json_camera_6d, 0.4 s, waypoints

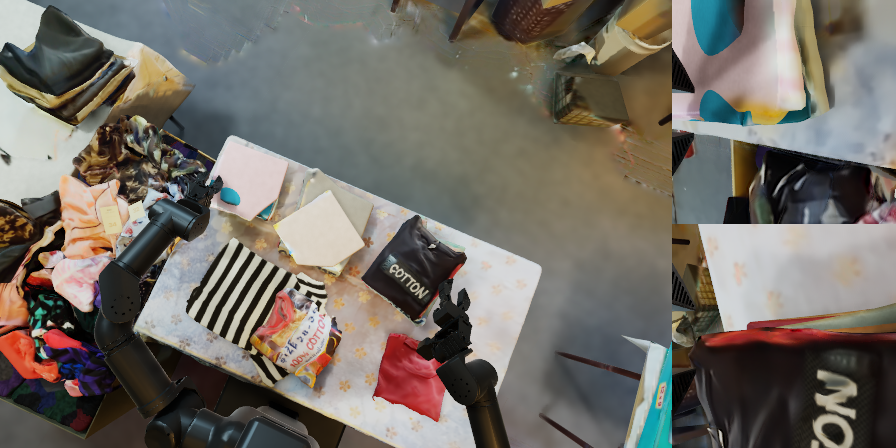R 364 194 1182, 35 -43 83, -78 -63 0, 41. L -424 -158 1337, 3 -49 87, -92 -35 -17, 28. Camera 1389, 0 -14 -99
{"right": {"position": [0.364, 0.194, 1.182], "rotation": [-0.522, 0.649, 0.554, -0.779, -0.627, -0.001], "gripper": 0.041}, "left": {"position": [-0.424, -0.158, 1.337], "rotation": [-0.393, 0.795, 0.461, -0.919, -0.354, -0.173], "gripper": 0.028}}

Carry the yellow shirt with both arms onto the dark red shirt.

{"right": {"position": [0.346, 0.189, 1.186], "rotation": [-0.527, 0.635, 0.565, -0.769, -0.639, 0.001], "gripper": 0.042}, "left": {"position": [-0.422, -0.161, 1.318], "rotation": [-0.387, 0.796, 0.465, -0.922, -0.352, -0.163], "gripper": 0.036}}
